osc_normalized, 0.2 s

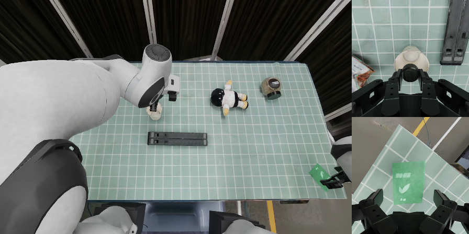R 270 -600 52, 0 0 -100, -65 76 0, 85. L 483 155 122, -2 14 -99, -100 -10 0, 28. Camera 142 31 859, 37 3 -93, 10 -100 1

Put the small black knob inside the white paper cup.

[-0.001, -0.002, -0.019, 0.000, 0.000, 0.000, -1.00, -0.001, -0.002, -0.006, 0.000, 0.000, 0.000, 0.99]
